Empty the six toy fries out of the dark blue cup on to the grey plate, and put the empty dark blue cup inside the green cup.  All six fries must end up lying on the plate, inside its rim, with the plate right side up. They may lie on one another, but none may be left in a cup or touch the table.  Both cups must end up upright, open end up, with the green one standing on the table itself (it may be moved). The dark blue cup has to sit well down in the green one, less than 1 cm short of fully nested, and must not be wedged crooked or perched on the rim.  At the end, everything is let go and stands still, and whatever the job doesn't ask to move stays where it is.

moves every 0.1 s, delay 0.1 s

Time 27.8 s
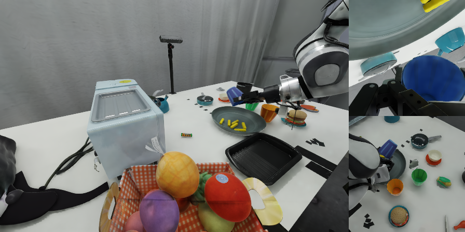C530 R573563388426545551432456441072e624433296

R497504504
R497505504
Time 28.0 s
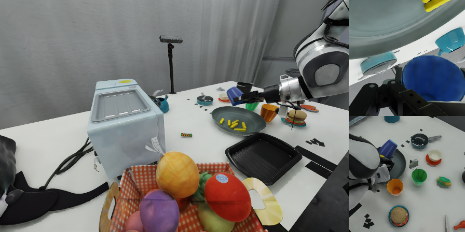C530 R574563388427545551432456441072e624433296

R497504503
R498503503
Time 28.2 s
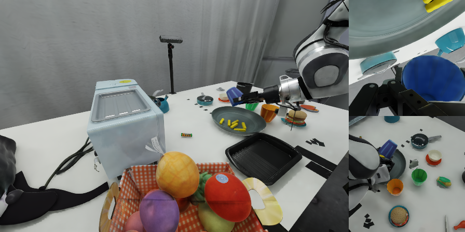C530 R573564388426544551432457440072e623434296

R498501504
R499499504
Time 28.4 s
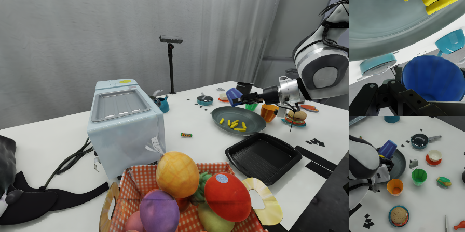C530 R573564389426544551433458439072e622434296

R500499502
hold
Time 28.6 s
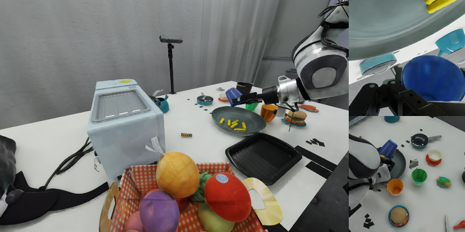C530 R573564389426544551433458439072e622434296

hold
hold
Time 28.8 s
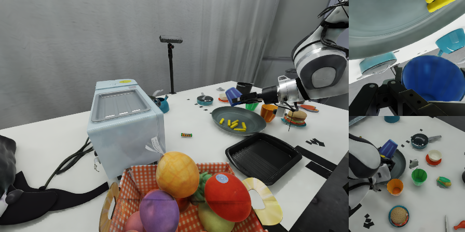C530 R573564389426544551433458439072e622435296

R501500500482511512490
R501500500465521524490
R500500499451529534490
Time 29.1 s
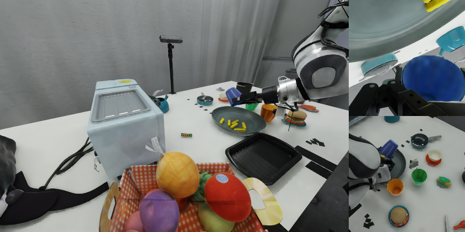C530 R573564389426544552432450446072e622435296

R501499500444533538490
R501497501441534540490
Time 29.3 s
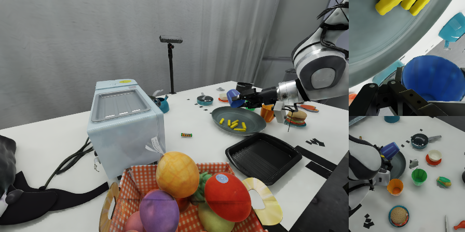C530 R573565389426543552437428470072e623435298

R501494501440535541490
R501492499440535541490
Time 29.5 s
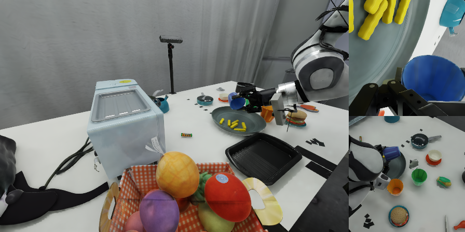C530 R573566390426543552451413504072e626435300

R500492498439534541490
R504473500448523531490
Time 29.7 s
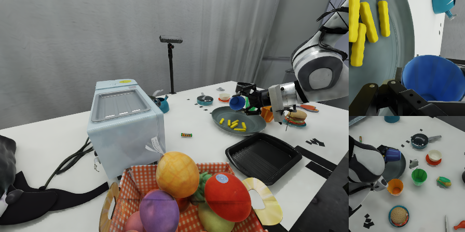C530 R573566390427543553474411537072e628435302

R508456503457512521490
R520444512465503514490
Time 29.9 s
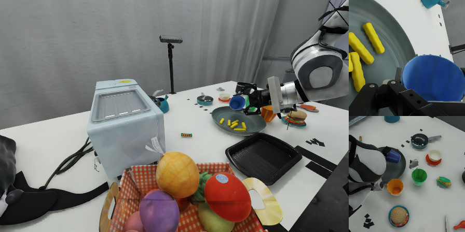C530 R573565390425544550494421561072e631434303

R529439519469500510490
R537452522472499509490
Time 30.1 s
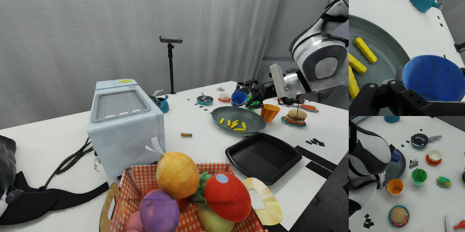C530 R575558392422546542500433574072e636430302

R540467523474499507490
R534481518478499506490
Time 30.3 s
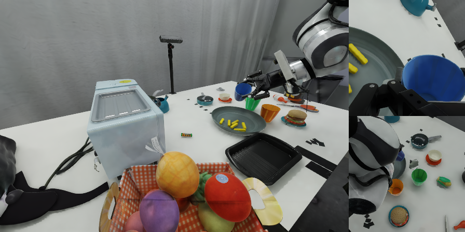C530 R581550397420548536502443582072e641428301

R532492518479498507490
R531498519478497507490
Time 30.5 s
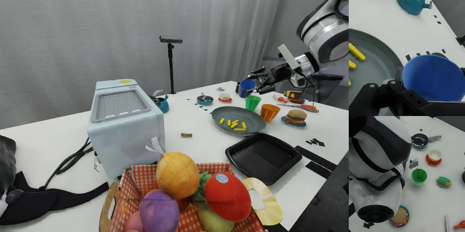C530 R587547400419549531503451587072e644427302

R528503519480496506490
R531506523479496506490
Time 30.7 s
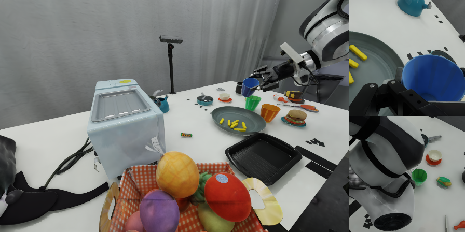C530 R592546402416549525504460591072e646429304

R532507525478496507490
R529507524480496506490
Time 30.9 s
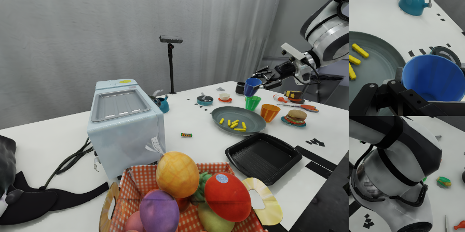C530 R595546405415548521504466594072e648430307

R527506523481497505490
R523506520483497504490
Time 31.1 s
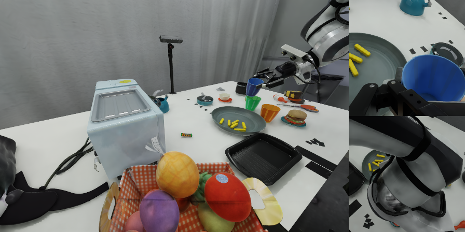C530 R601547409413547515504476597072e650435312

R518504517485497504490
R515503514487497503490
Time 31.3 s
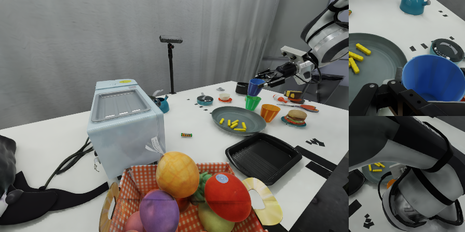C530 R605548412412546511504483599072e652439315

R512502511489497503490
R511501509490497502490
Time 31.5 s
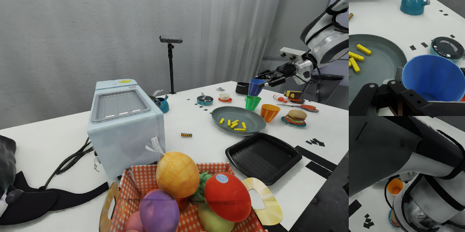C530 R607548414411545508503488599072e653442318

R510500507491497502490
R509499506492497501490
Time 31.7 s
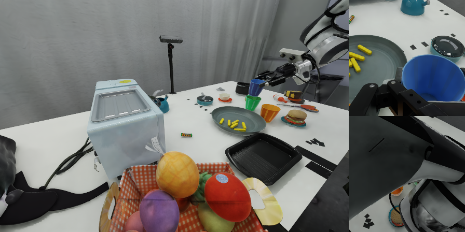C530 R608549415410544507503491600072e654443319

R509499506492497501490
R510499505492497501490
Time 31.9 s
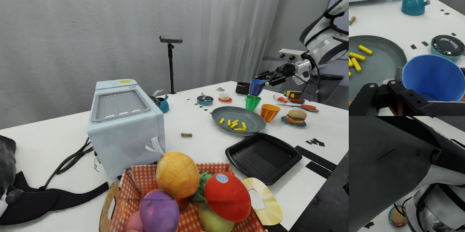C530 R610549416410543505502494600072e655446321

R508499504493498501490
R507499502494498501490
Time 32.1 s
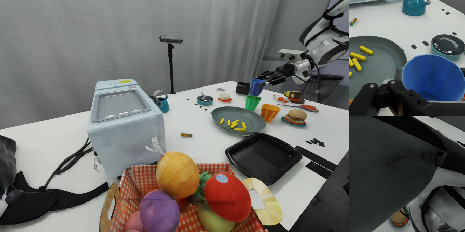C530 R611549417410543503502496600072e655447322

R505498500495498501490
R503498499496498500490
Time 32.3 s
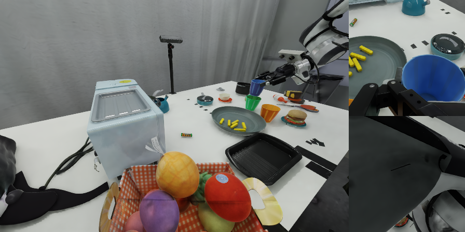C530 R611549418409542503501497600072e656448322

R503497499496498500490
R503497498496499500490
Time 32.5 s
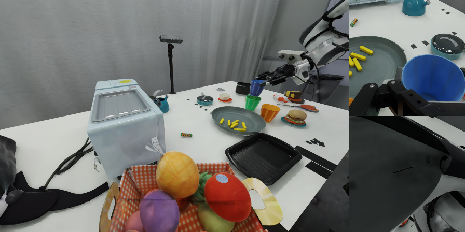C530 R611549418409542502501497600072e656449323

R503497499497499500490
R502498499
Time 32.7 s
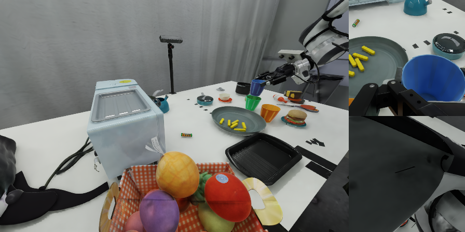C530 R612549418409542501500499600072e656449323

hold
hold
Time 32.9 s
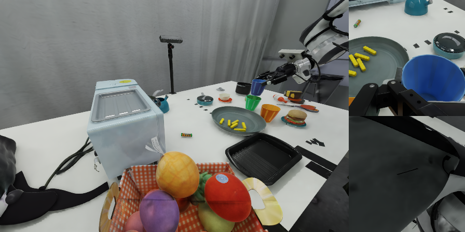C530 R612549418410543500500500600072e657449323

R498500500
R498500500
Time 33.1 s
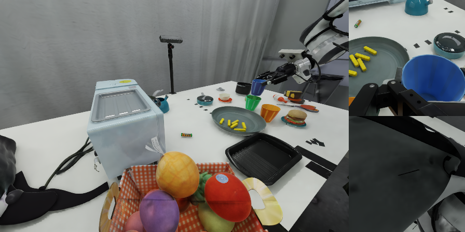C530 R612549418409542500500501600072e657449323

hold
hold
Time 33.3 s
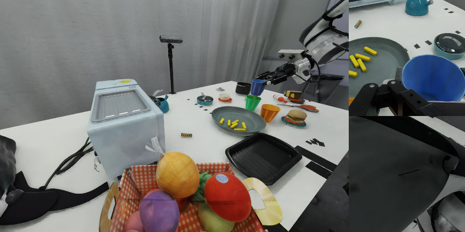C530 R612549417409542500500501600072e657449323

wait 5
R500512500
R499525501
R500534501
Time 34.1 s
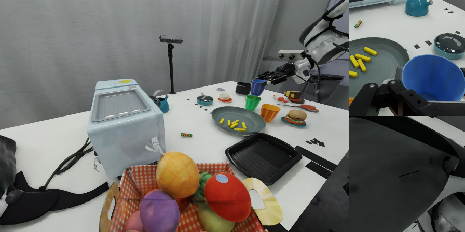C530 R612549417409542499500501600072e657449323

R500537502
R500533504
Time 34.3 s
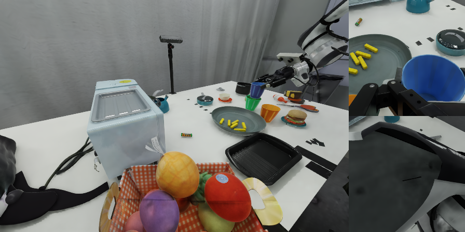C530 R612554417409542499500502600072e657452325

R500527506
R499520507503501500490
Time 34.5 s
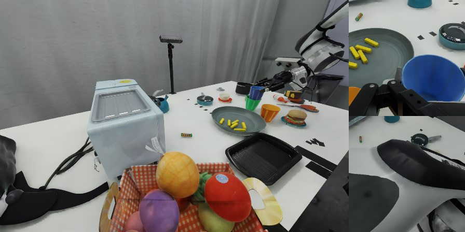C530 R612558416409542498499503600072e657454326

R499516507503501501490
R499513507503502501490
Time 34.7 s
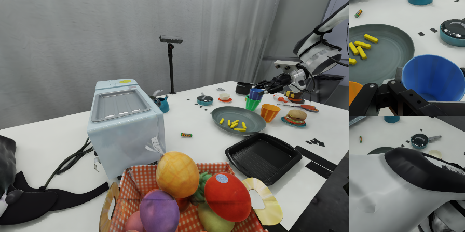C530 R612562416410543497499503600072e657457327

R499510507503502501490
R499510506503502501490
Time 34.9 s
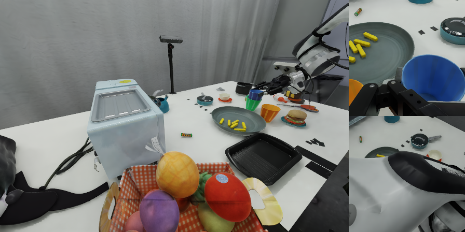C530 R612564416410543497499503600072e657458327

R499510506503502500490
R499511506503502500490
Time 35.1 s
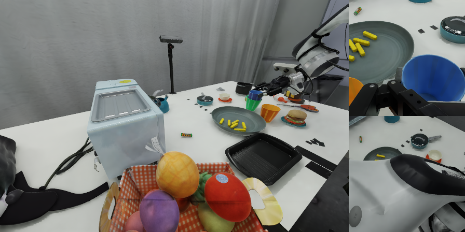C530 R612565416409542498499503600072e657459328

R499509506503502500490
R499506506503501501490
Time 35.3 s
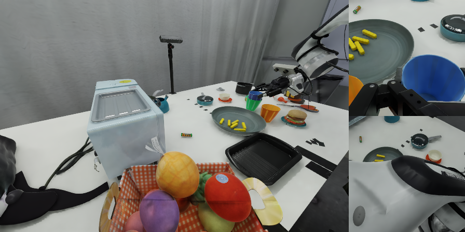C530 R612566416410543498499503600072e657459328

R499504506503501501490
R499502506503502501490
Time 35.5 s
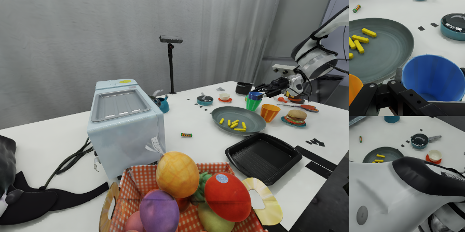C530 R612567416410543498499503600072e657460328

R499502505503502501490
R499501505503502501490
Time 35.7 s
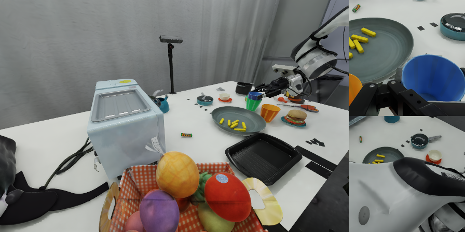C530 R612567417410543498499503600072e657460328

R500502503
R500502502
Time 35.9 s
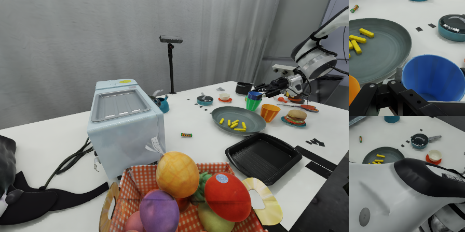C530 R612567417409542499500501600072e657461328

hold
hold
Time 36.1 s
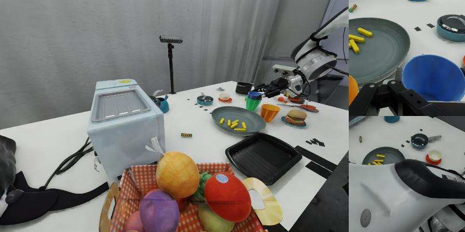C530 R612567418409542500500500600072e657461329

hold
hold
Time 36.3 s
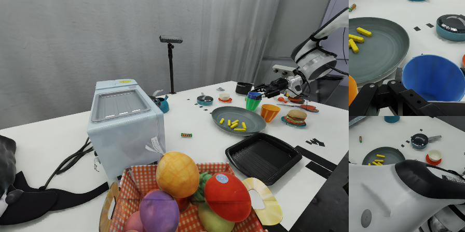C530 R612567418409542500500500600072e657461329

hold
R500499499500500500514
R500499499500500500514
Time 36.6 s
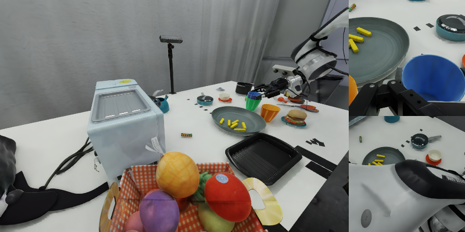C530 R612567418409542500500500600072e657461329

R500499499500500500514
R500499499500500500508
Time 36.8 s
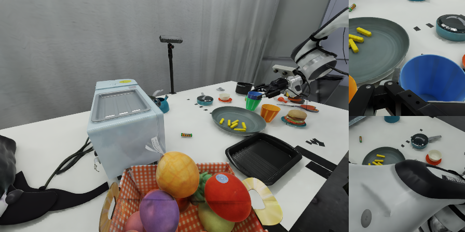C530 R612567418409542500500500600081e657461329

hold
hold
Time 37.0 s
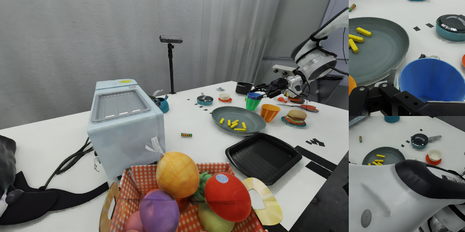C530 R612567418409542500500500600086e657461329

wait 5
R513493499
R527487499
R539473499
